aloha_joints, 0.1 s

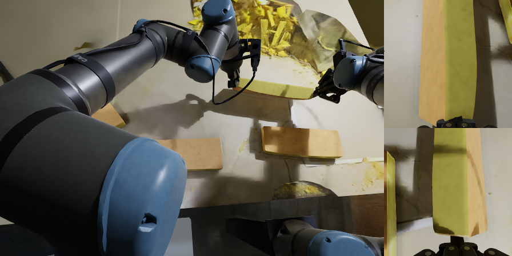R joints -103 -102 -116 -53 112 -90, 477 -459 101, 8 38 -92, 98 -22 0, 0. L joints -116 -125 -84 -55 69 76, 538 -196 98, -9 -38 -92, -97 22 0, 0. Camera 133 20 744, 35 -6 -93, -8 -100 3
[-2.021, -2.177, -1.469, -0.959, 1.209, 1.319, 0.00, -1.792, -1.780, -2.020, -0.925, 1.949, -1.577, 0.00]

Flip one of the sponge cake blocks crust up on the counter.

[-2.019, -2.180, -1.451, -0.975, 1.206, 1.322, 0.00, -1.792, -1.785, -2.002, -0.940, 1.952, -1.578, 0.00]
